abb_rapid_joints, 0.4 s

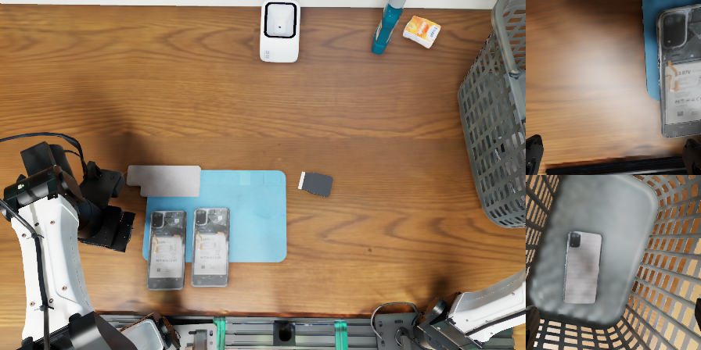R joints -42 107 125 -86 -10 -63, 319 -492 308, 39 -13 -91, 36 -89 28, 97. L joints 24 80 58 -69 1 37, 203 342 121, -2 -1 -100, -24 -97 1, 84. Camera 41 60 919, 31 -1 -95, -5 -100 0
T_ROB_R: MoveAbsJ [-41.5,106.8,125.3,-86.3,-9.6,-63.0], vmax, fine, tool0;
T_ROB_R: g_MoveTo 96.9;
T_ROB_L: MoveAbsJ [24.3,80.5,58.2,-68.6,0.5,37.4], vmax, fine, tool0;
T_ROB_L: g_MoveTo 84.3;

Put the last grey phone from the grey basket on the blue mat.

T_ROB_R: MoveAbsJ [-41.9,108.5,116.4,-82.4,-5.9,-60.1], vmax, fine, tool0;
T_ROB_R: g_MoveTo 97.7;
T_ROB_L: g_MoveTo 83.4;
